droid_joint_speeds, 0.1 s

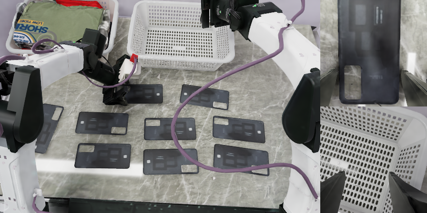R joints 15 128 114 -19 0 0, 600 -149 174, 82 22 -53, 25 -97 0, 58. L joints -13 126 88 -39 43 71, 416 122 19, 1 -71 -71, -100 -2 0, 85. Camera 9 12 702, 46 0 -89, 1 -100 0

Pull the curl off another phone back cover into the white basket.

[0.00, 0.00, 0.00, 0.00, 0.00, 0.00, 0.32, 0.00, 0.00, 0.01, -0.01, 0.00, 0.01, 0.00]
